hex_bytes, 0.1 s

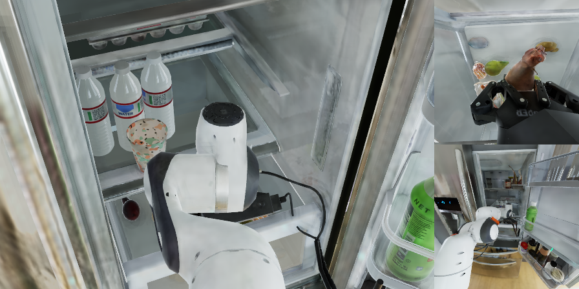R -2 873 665, -3 99 11, -95 1 -31, 58. Camera 950, 0 69 72, 100 0 0

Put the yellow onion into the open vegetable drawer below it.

8008008007FA7F9801CCD
